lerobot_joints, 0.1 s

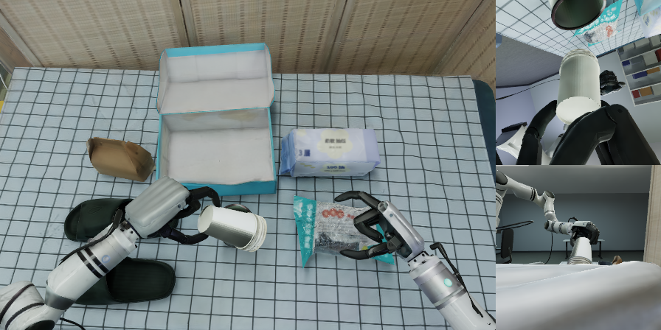R joints 9 -80 31 -84 -121 48 76, 363 -200 223, 1 97 23, 100 -1 -1, 89, tips -25 76 134, -36 150 141, -31 78 85, -43 79 67, -60 77 59. L joints -46 -71 -10 -99 86 53 -17, 380 44 228, -26 -87 -42, 87 -40 29, 50, tips 12 88 126, 30 129 147, 30 81 88, 41 81 70, 55 84 57. Camera 221 -28 870, 38 0 -92, -2 -100 -1
{"right_j1.pos": 9.0, "right_j2.pos": -80.0, "right_j3.pos": 31.2, "right_j4.pos": -84.0, "right_j5.pos": -120.6, "right_j6.pos": 47.9, "right_j7.pos": 76.1, "right_grip.pos": 90, "right_thumb_x.pos": -25.1, "right_thumb_y.pos": 76.3, "right_thumb_z.pos": 134.3, "right_index_x.pos": -35.8, "right_index_y.pos": 149.8, "right_index_z.pos": 141.0, "right_middle_x.pos": -31.3, "right_middle_y.pos": 77.8, "right_middle_z.pos": 84.8, "right_ring_x.pos": -43.2, "right_ring_y.pos": 79.2, "right_ring_z.pos": 66.9, "right_little_x.pos": -60.3, "right_little_y.pos": 76.9, "right_little_z.pos": 59.3, "left_j1.pos": -46.3, "left_j2.pos": -70.5, "left_j3.pos": -10.0, "left_j4.pos": -98.7, "left_j5.pos": 86.3, "left_j6.pos": 53.2, "left_j7.pos": -16.9, "left_grip.pos": 52, "left_thumb_x.pos": 11.9, "left_thumb_y.pos": 87.9, "left_thumb_z.pos": 125.9, "left_index_x.pos": 30.1, "left_index_y.pos": 128.8, "left_index_z.pos": 146.6, "left_middle_x.pos": 30.2, "left_middle_y.pos": 81.0, "left_middle_z.pos": 87.9, "left_ring_x.pos": 40.8, "left_ring_y.pos": 80.9, "left_ring_z.pos": 69.7, "left_little_x.pos": 54.9, "left_little_y.pos": 83.7, "left_little_z.pos": 56.7}

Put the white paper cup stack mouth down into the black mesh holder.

{"right_j1.pos": 9.0, "right_j2.pos": -80.0, "right_j3.pos": 31.2, "right_j4.pos": -84.0, "right_j5.pos": -120.6, "right_j6.pos": 47.9, "right_j7.pos": 76.1, "right_grip.pos": 98, "right_thumb_x.pos": -25.0, "right_thumb_y.pos": 77.0, "right_thumb_z.pos": 133.8, "right_index_x.pos": -35.8, "right_index_y.pos": 149.7, "right_index_z.pos": 141.0, "right_middle_x.pos": -31.3, "right_middle_y.pos": 77.8, "right_middle_z.pos": 84.8, "right_ring_x.pos": -43.2, "right_ring_y.pos": 79.2, "right_ring_z.pos": 66.9, "right_little_x.pos": -60.3, "right_little_y.pos": 76.9, "right_little_z.pos": 59.3, "left_j1.pos": -50.6, "left_j2.pos": -66.4, "left_j3.pos": -10.7, "left_j4.pos": -101.2, "left_j5.pos": 84.3, "left_j6.pos": 48.9, "left_j7.pos": -10.3, "left_grip.pos": 46, "left_thumb_x.pos": 12.0, "left_thumb_y.pos": 87.6, "left_thumb_z.pos": 126.2, "left_index_x.pos": 30.1, "left_index_y.pos": 129.0, "left_index_z.pos": 146.6, "left_middle_x.pos": 30.2, "left_middle_y.pos": 81.0, "left_middle_z.pos": 87.9, "left_ring_x.pos": 40.8, "left_ring_y.pos": 80.9, "left_ring_z.pos": 69.7, "left_little_x.pos": 54.9, "left_little_y.pos": 83.7, "left_little_z.pos": 56.7}
